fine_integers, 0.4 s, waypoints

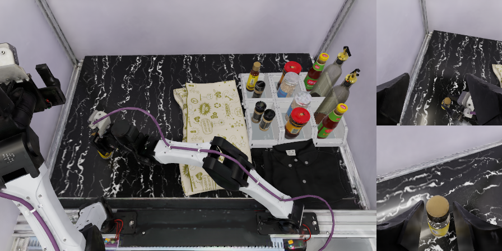R 259 350 138, 36 91 -19, 93 -37 0, 45. L 230 380 462, 96 21 -20, 22 -98 1, 86. Camera -177 6 953, 51 2 -86, 0 -100 -2
25856,34985,13806,-16422,-11166,-13629,4461,22968,38003,46237,-23218,-2597,-18949,8640

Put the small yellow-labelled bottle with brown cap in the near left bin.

25756,35083,13710,-16441,-11172,-13609,0,22983,37978,46256,-23229,-2579,-18953,8640
